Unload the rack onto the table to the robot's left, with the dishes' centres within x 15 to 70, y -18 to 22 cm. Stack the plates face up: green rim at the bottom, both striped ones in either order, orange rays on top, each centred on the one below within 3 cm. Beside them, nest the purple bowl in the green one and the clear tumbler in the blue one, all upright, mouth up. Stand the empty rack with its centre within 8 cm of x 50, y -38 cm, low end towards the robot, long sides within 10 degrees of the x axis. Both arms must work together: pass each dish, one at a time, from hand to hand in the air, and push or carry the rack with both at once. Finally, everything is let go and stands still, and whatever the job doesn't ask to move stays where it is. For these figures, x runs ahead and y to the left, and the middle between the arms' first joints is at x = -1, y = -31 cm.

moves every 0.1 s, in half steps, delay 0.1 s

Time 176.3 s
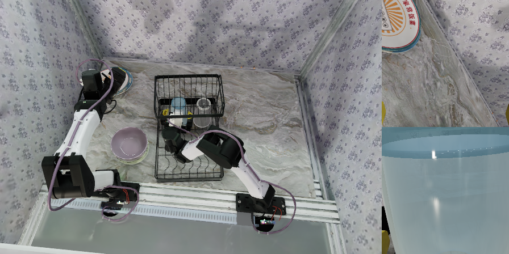C561 R484705389512510599599503487089 L426675403508547588555424535092

R504512502 L540458488530528524500
R500506500497500497474 L538464488528526523500
R499506499497500497474 L535470488527524521500
R499506499497500497486 L536472484527526521500
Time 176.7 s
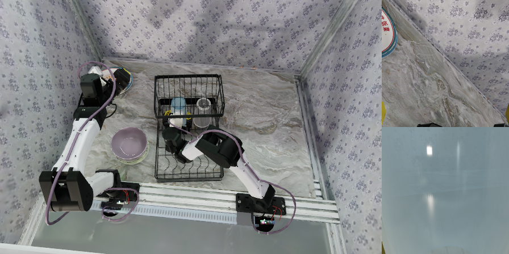C561 R485707389513511599599501487076 L432668398516536592568428516092

R499506499497500497488 L529474490523520517500
R499506499497500497488 L524474494522518515500
R499506499497500497488 L526482496520516514500
R499506499 L524486494518516514500
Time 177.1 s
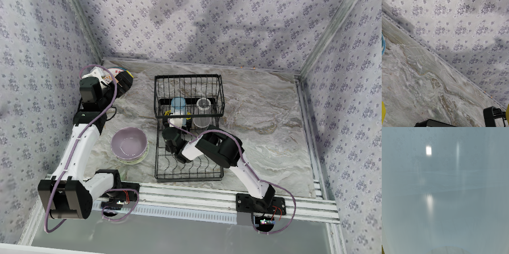C561 R485707389513511599599501486076 L435664395521529593573432505092

R499506499 L524484494518514511500
R500506497 L520482496518514511500
R500506497 L520484496518512511500
R500506497 L520486496518512511500
